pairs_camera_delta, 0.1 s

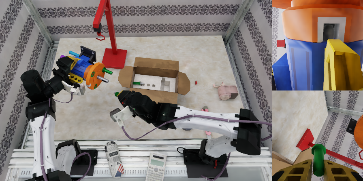R -61 26 807, -62 -34 71, -41 -63 -66, 12. L -238 -90 775, 59 -63 50, -5 60 80, 86. Camera 956, -2 -49 -87

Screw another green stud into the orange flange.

R: position x=-17 y=-11 z=-39 rotation rx=+10.3 ry=-10.5 rz=-0.5 grip=-12 | L: position x=+0 y=+0 z=+0 grip=-40
